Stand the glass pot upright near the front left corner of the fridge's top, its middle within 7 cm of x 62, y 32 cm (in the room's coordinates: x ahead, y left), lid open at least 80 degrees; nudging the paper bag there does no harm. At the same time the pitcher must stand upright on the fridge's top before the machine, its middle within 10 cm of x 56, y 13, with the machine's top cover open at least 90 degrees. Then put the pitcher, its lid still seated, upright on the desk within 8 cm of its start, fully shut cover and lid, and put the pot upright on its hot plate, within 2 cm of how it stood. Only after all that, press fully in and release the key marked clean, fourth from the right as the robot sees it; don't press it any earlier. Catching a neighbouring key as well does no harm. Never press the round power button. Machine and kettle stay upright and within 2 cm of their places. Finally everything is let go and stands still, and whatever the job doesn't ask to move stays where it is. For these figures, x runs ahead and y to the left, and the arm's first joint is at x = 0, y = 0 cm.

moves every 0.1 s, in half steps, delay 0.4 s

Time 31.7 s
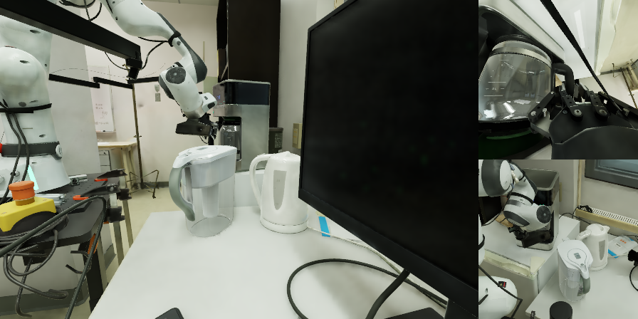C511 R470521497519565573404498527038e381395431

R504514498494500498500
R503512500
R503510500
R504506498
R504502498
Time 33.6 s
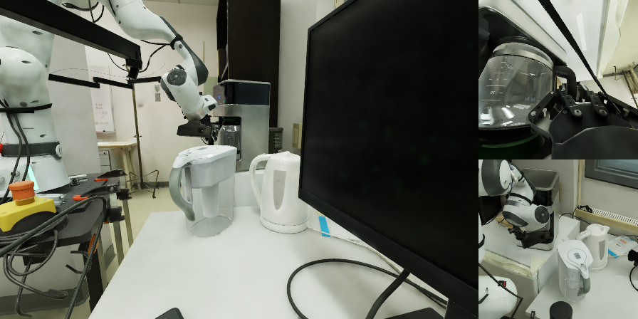C511 R472524497520567572404500527035e382396433

R497498500500500500480
R497498500500500500480
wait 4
R494496498
R491492498
R479490491
R467488487
R452488477
R441488469
R430488463
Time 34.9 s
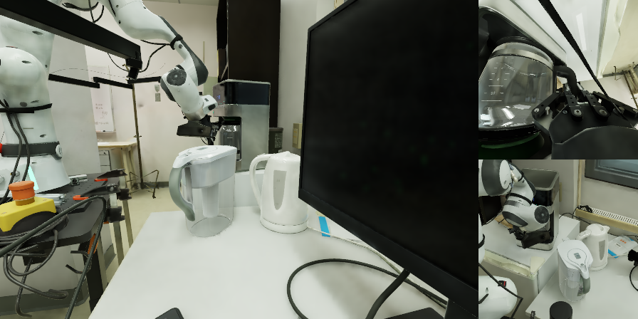C511 R471524498520567572404500527020e381396432

R421488458
R412488459500498497490
R407486460500494497490
R402482469500492497490
R400480478501490496490
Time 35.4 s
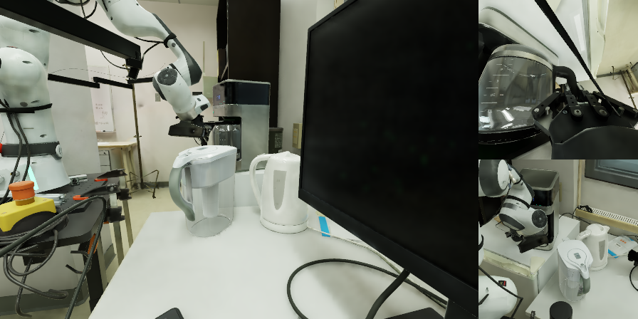C511 R461524494519567572404499527020e376393429

R421478487501492496490
R422474500501490496490
R421472510502488494490
R435472515502488494490
R437472532502482494490
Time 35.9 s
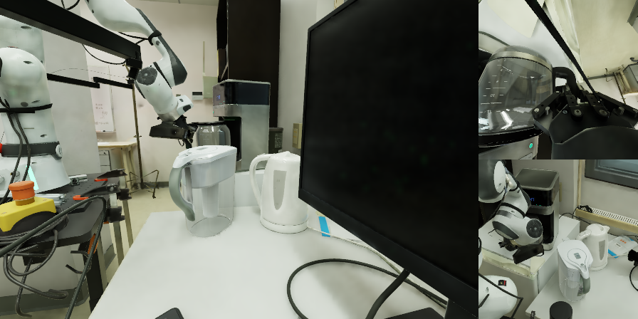C511 R446525489516568572403498523020e369389423

R442470546503476492490
R457468545503478492490
R465468561503472492490
R471468573502466494490
R478468574504468495490
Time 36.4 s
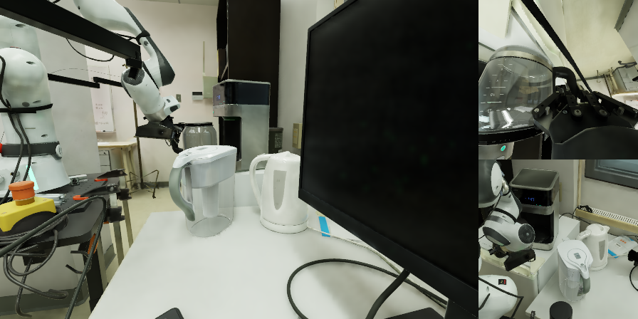C511 R430525491509568573401497515020e363387419

R491472589505466497490
R501482600504466498490
R510490591503470500490
R523502597500470503490
R534508600500470503490
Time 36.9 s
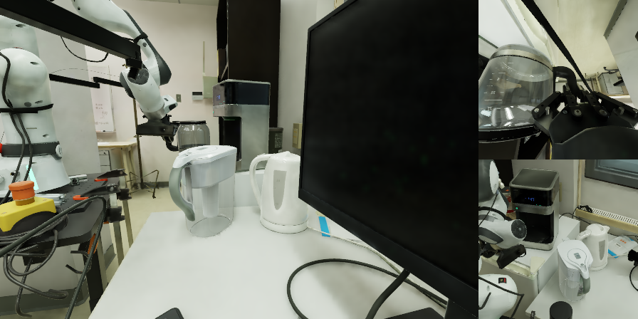C511 R420523502496568573400500495020e362388421

R541510598500472503490
R547514603500472503490
R550518605500472503490
R551518601502474504490
R549522597502476504490
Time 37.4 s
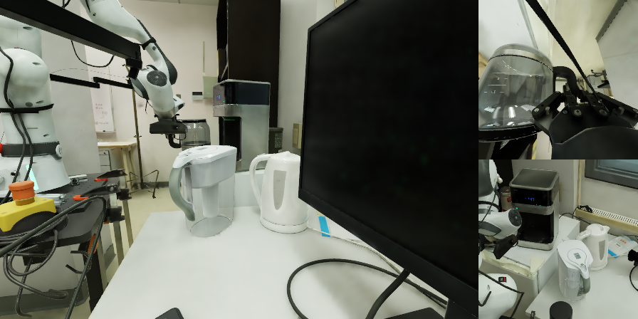C511 R420523516483567572403501476020e368390429

R546524587502478504490
R540522572499482504490
R533522559499486504490
R527520547499488504490
R520512536502492504490
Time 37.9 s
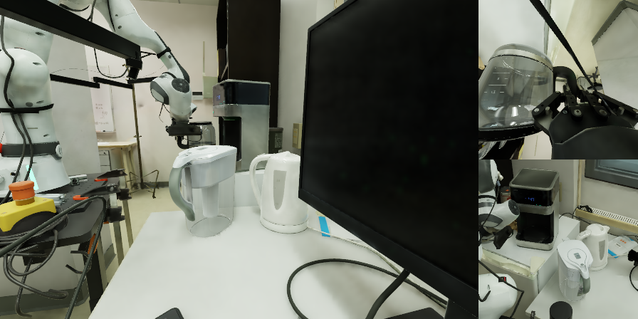C511 R426526530473567569408502462020e376396440

R516510525502494504490
R512508520
R510502516
R510502516
R512502514
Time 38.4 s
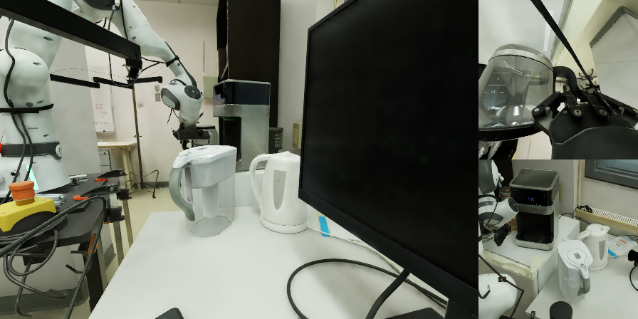C511 R429532537468568566410501455020e382402447

R512502514
R510504513
R512504514
R512504514
R510502513
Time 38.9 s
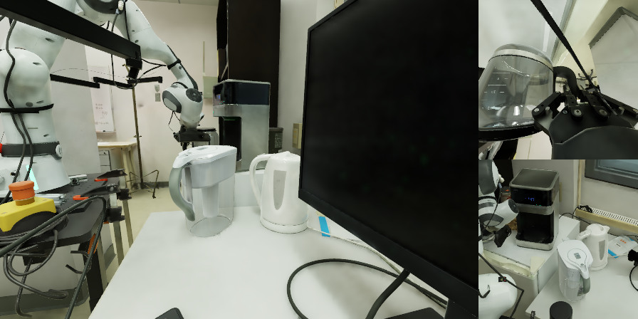C511 R429535537467568565411500455020e384404449

R510502513
R509502512
R509502512
R509502512
R509502512
R508502506
R506502502
R504502498
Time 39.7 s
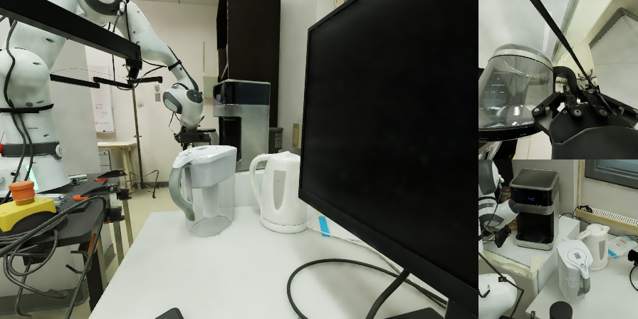C511 R430535538467568565411500454020e385405449

R500502497
R498504496
R498504496
R498504496
R498502496
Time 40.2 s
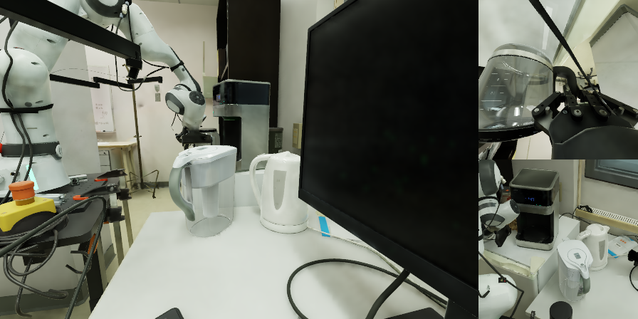C511 R431535539466566566411500454020e386406450

R498502496
R498502496
R498502496
R498502496
R498502496497500500518
R498502496497500500518
R498502496497500500518
R497502498497502500511
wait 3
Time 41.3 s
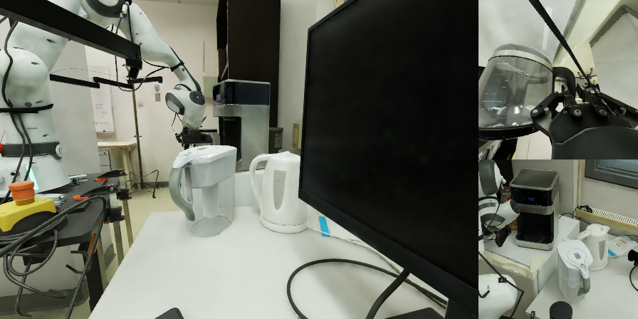C511 R431535539466566566411500454031e386406450

hold
hold
hold
hold
hold
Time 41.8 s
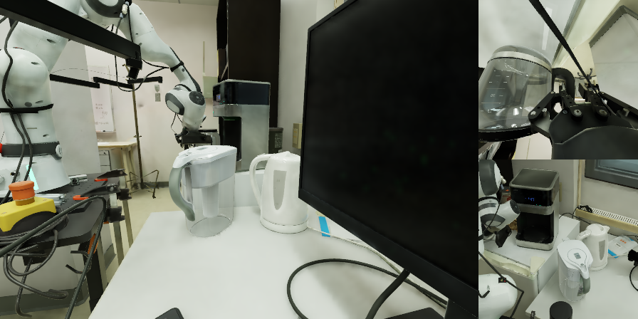C511 R431536539466567566411500454038e386406450

R501492496
R506486489
R512474479
R515466468
R519456459
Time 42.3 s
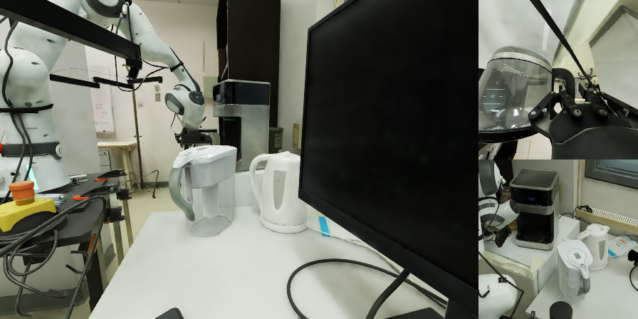C511 R431536539466567566411500454038e386406449

R520450452
R517450452
R513450454505498504500
R505464468505498504500
R499476479503496505500
R493484487503496505500
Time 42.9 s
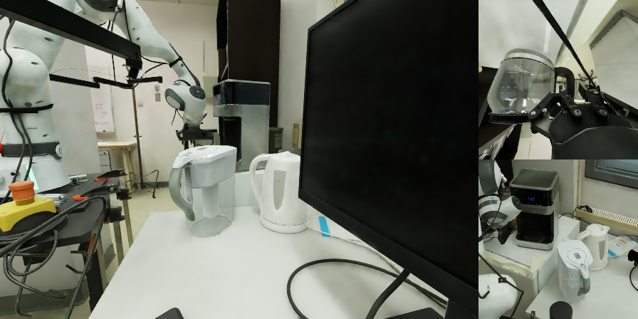C511 R435531534468569565411501455038e385403446

R493490489503496505500
R495492491503498505500
R496490492503498505500
R499490492
R501492493
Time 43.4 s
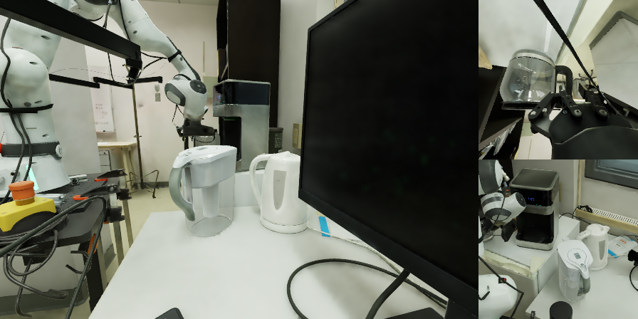C511 R436527531468569565411501455038e383401443

R500494497
hold
hold
hold
hold
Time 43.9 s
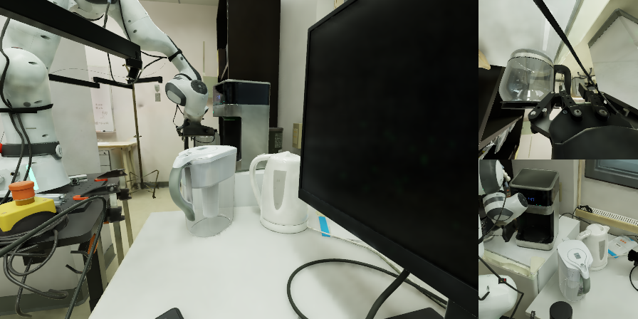C511 R436526530466567566411499455038e384401443

hold
R506496505503506500540
R512492507506512499540
R524482511510524497540
R536474513514534498537
R546468513516542495529
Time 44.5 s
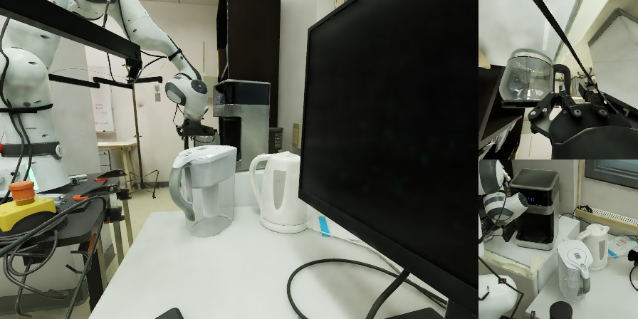C511 R435526530466567566411499455041e383400442

R550464514518546494520
R551464512518550494511
R550464511518550494500
R549464508518550494500
R549466508516550495500
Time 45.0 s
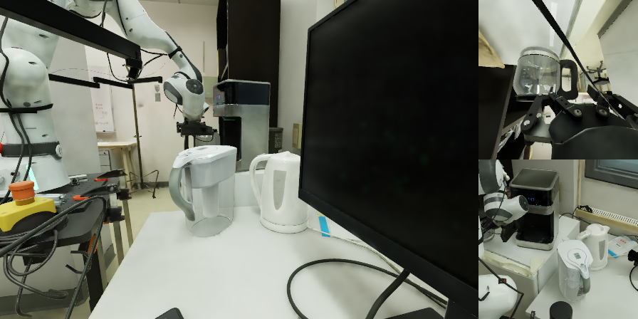C511 R441521533479561577404501472085e382399441

R544470509512550494500
R539474512511550493500
R525484517505546494500
R511492519501540496500
R504498518497532495500
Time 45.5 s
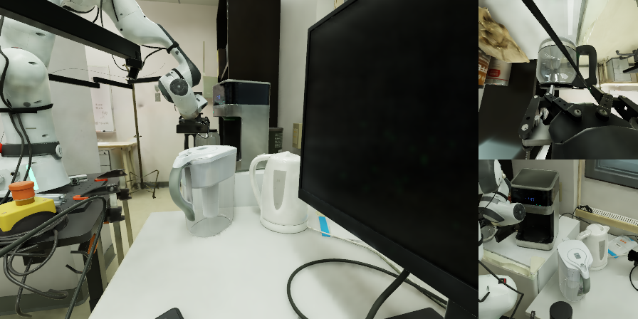C511 R449514536503551586400503501088e379397439

R502502514495524496500
R505504514495522496500
R506504515494522495500
R506506518494524495500
R502506517492520497500e482506529
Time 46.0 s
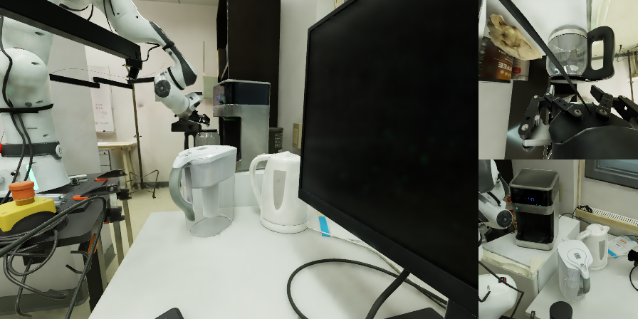C511 R453509539527545585404504528088e375396439

R503510512491512498500e485506526
R505512506491508498500
R508512503493506499500
R511514499493506499500
R511514499493506499500
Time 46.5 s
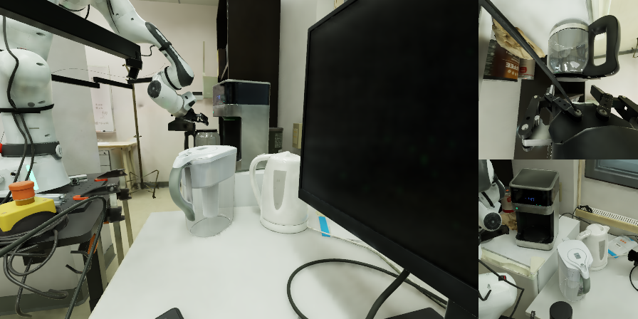C511 R453508542537544582408505538088e373395441

R509514502494504498500
R503512505
R502512504
R503508502
R503504500
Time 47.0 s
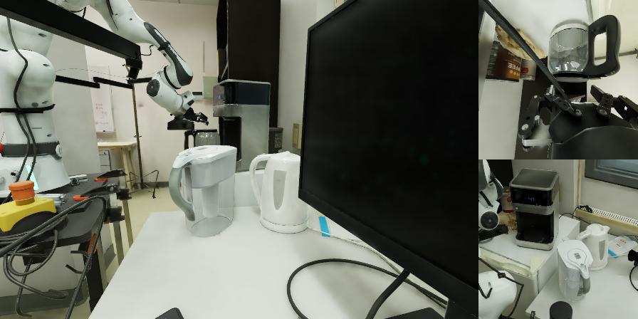C511 R453508542539546580409506541088e372396442

hold
hold
R498496499
R498496499
R498496499
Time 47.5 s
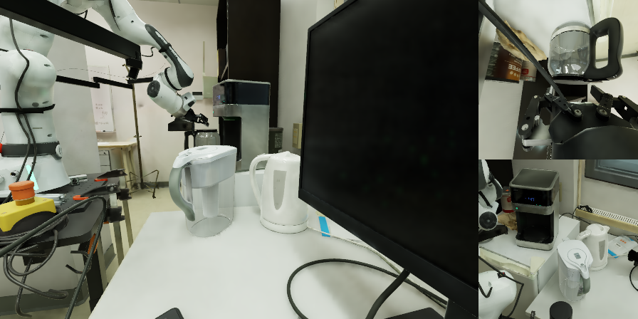C511 R454510542539547579409507541088e372396443

R498496499
R498496499
R498496499
R498496499
R498502499
R498510499
R498518499
R498524499
R497528500e493510525
R499530502e489512530
R496528505
R494524505
R495524503503498505500
R499522502503498505500
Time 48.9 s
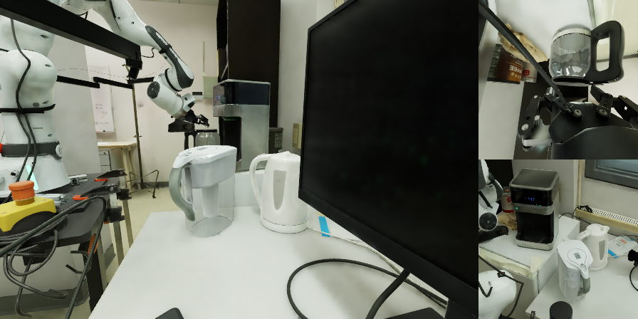C511 R454512542540547578409509541088e372397445

R500522503503498505500e488512529
R502522504503498505500e485514532
R501522506502498504500
R498524506501496506500
R496524505501496506500
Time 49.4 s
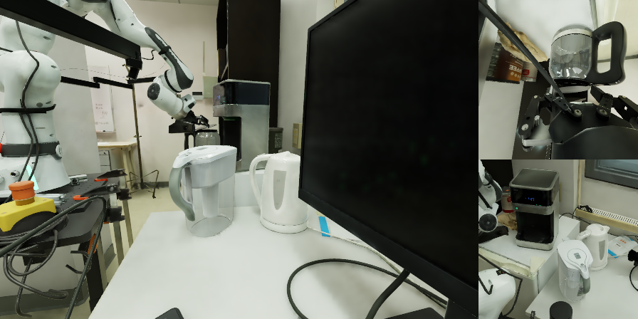C511 R455512542540547579409509541088e371397447

R496524505501496506500
R496524505502496504500
R496524505502496504500
R496522502
R494522501
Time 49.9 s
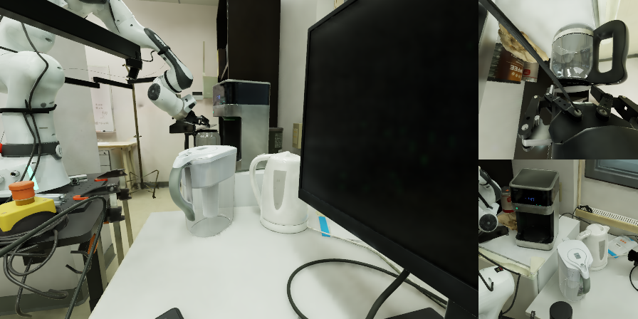C511 R455512542541546579410509542088e369398449

R494520498
R497516498
R498512496
R498512496
R498512496
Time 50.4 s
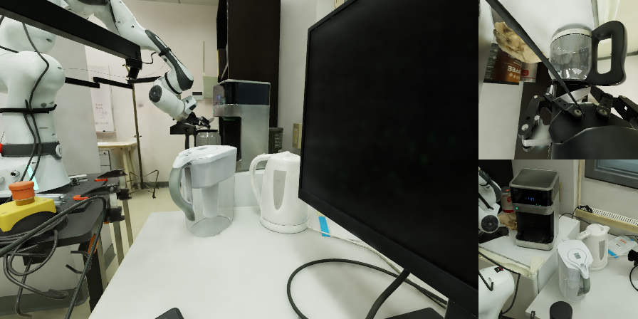C511 R455513544539545580409507541088e369399450

R498512496
R498512496
R498512496
R498512496
R498512496
R498512496
R498512496
R497512498496494499500
R497510500494488498500
R498506503495482496500
R499504507495480496500
R501504508497478495500e503506510
R503502510498476496500e504508511
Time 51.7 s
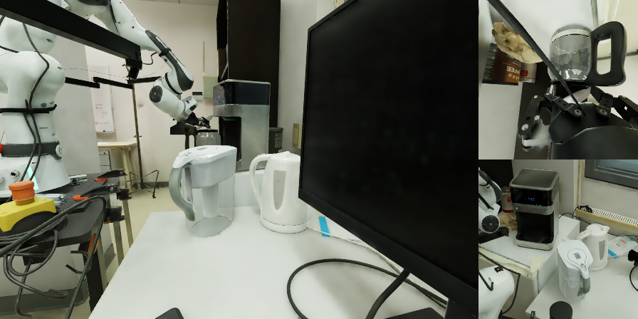C511 R455513544538545581408507539088e369399450

R503502510498476496500
R501502508497476495500
R501502508498476493500
R501502511498476493500
R501496508499482494500
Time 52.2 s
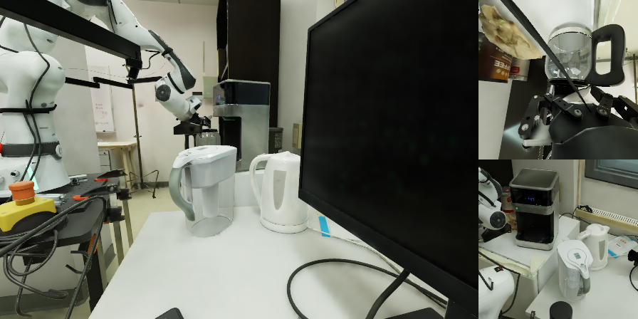C511 R454513545527546585404510526088e370399451

R499490507498486496500
R493480502500494497500
R487468500
R478456493
R467446487
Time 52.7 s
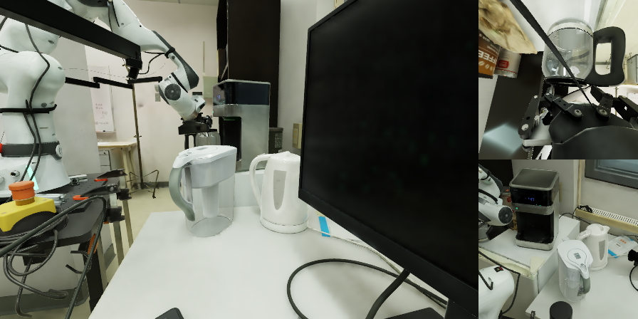C511 R453513547516547587401513511088e371400452

R453438479
R444430474
R453434476
R453436476507502498500
R457442474505500497500
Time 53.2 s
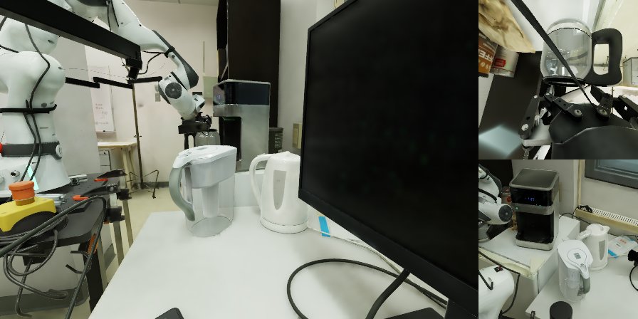C511 R451512547514548586401514508088e370399450

R460448474505500497500
R463452476506500495500
R466454479505500494500
R469456481505502494500
R475458486505502494500
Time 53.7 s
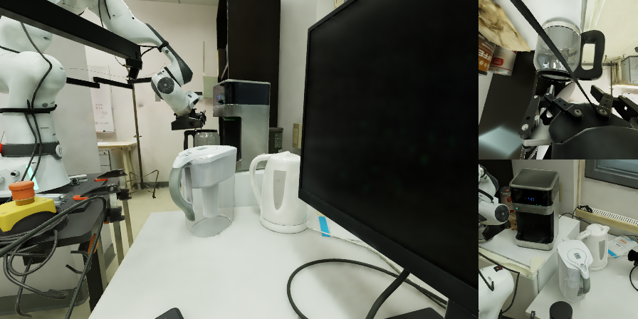C511 R444509543513549586401512509088e367395444

R477458487506502495500
R477458487506502495500
R479458488506502495500
R482458491506504492500
R488458493506504492500
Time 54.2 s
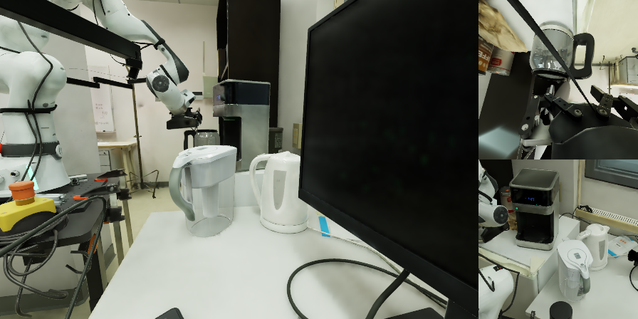C511 R440508541512549586401512508088e366393441

R491458495506504492500
R492460497506502495500
R495460496506502495500
R495462496506502495500
R498468496505502497500
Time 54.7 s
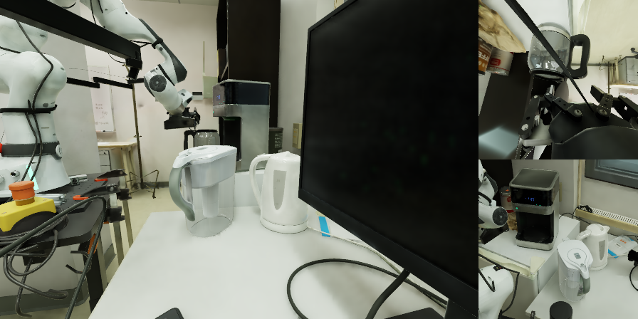C511 R438508540513549586401512508088e365393439

R500478497
R502490497
R504500498
R506506499
R503508502
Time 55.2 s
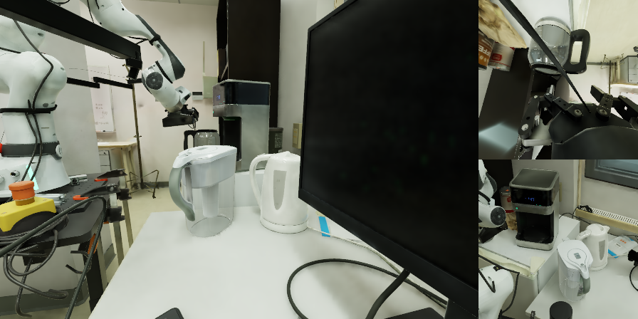C511 R437504540514547587401514509088e364391436

R502506504
R502506504
R502506504
R503506502
R505506504
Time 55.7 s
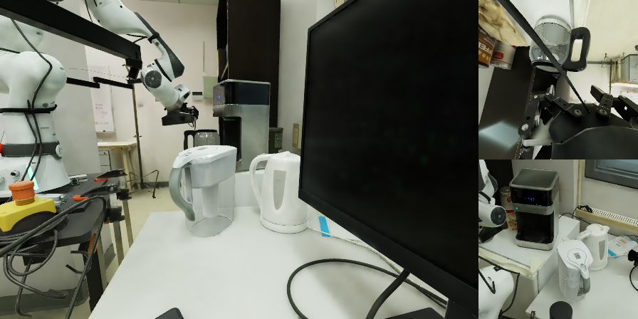C511 R437502539515546587401514509088e364390434

R505504504
R503500505
R503498505
R503496505
R502498504
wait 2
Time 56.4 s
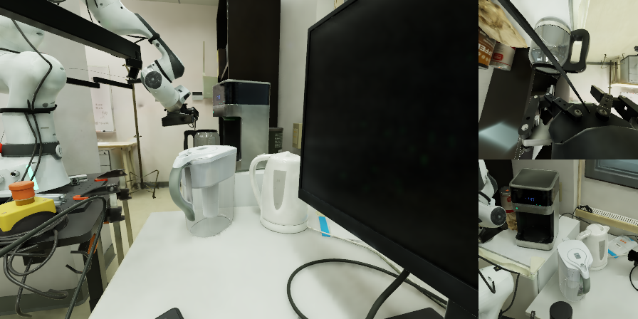C511 R437503539515547587401514509088e364391434

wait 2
R504500498500508500500
R508500496500514500500
R503504477500518500500
R496510456497518498500
R474524436493510499500
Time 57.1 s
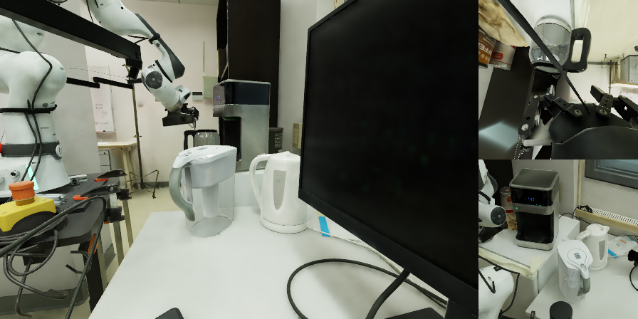C511 R437503540515546587401514509088e364391435

R452530422492502501500
R455518434
R443522450492494504500
R433528465492488507500
R427536476488484509500
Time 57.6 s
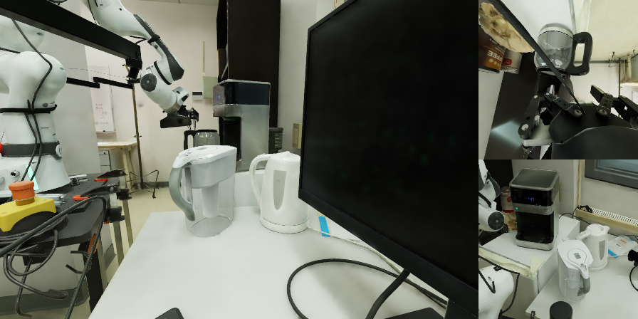C511 R437507535522547586402512518088e364391434

R415546485487482510500
R409552493486480515500
R408558497485478516500
R414568506485480516500
R421574514485482516500
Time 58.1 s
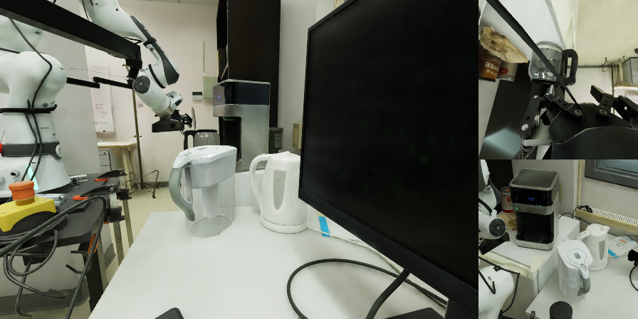C511 R430513529517552584401511513088e363390432

R436564514487486513500
R453568527491490508500
R470570542494494505500
R481574554495496503500
R488580561
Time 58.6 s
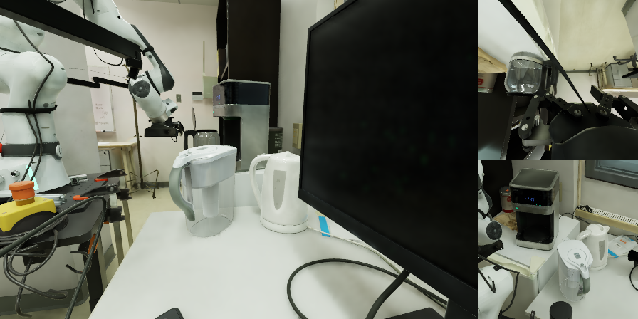C511 R415524530502559581400502500088e363392438

R498570554
R507560546
R518540532e491536557
R526522523e491526541
R527510514
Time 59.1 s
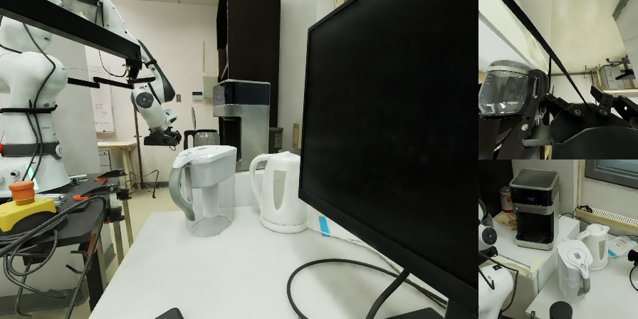C511 R410536538497561579400499497088e364398450

R527502508
R523498503
R520498500
R517498501
R517498501
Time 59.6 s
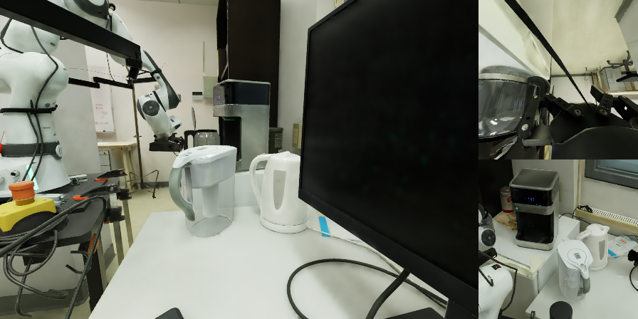C511 R414541543498561579400500497088e364403459

R511496496
R506494492
R494486482
R484480475e480480480
R476476469e477474472
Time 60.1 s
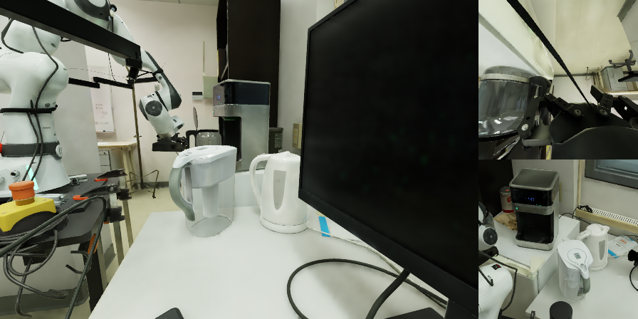C511 R417541543498561579400501497088e365404460

R473474469
R468472473
R470470474
R473470473
R473472473
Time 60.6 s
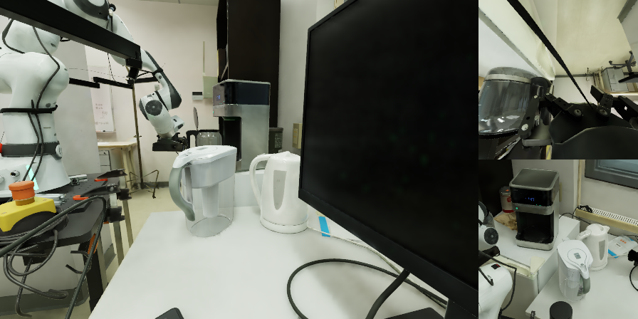C511 R417541541499562579400501498088e364403459

R474472472
R474474472
R478476476
R482480481
R485482483
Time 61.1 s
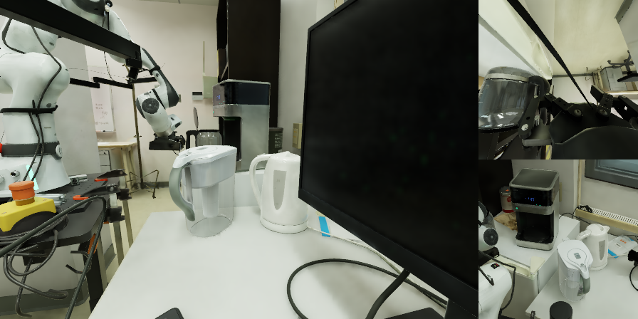C511 R414539539498561579400500498088e363401457

R487484485
R488486483
R488486483
R488486486
R493488489
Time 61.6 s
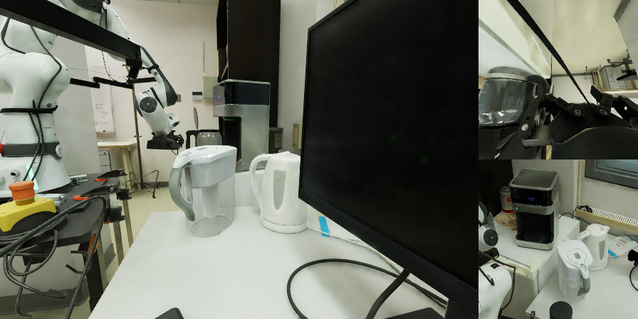C511 R413538538498561579400499498088e362400455

R495492494
R500498497
hold
R503504500
R503504502
